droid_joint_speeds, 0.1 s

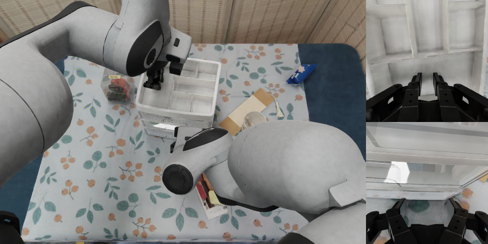R joints 12 25 10 -133 -101 156 78, 496 -54 21, 51 -16 -84, -15 -98 10, 65. L joints 2 24 -22 -100 12 122 36, 623 55 209, 1 2 -100, -96 27 0, 20. Camera 223 -18 858, 39 1 -92, -1 -100 -1

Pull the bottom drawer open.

[0.06, -0.13, 0.05, -0.20, -0.04, -0.05, 0.17, 0.38, 0.00, 0.00, 0.00, 0.00, 0.00, -0.01, 0.00, 0.77]
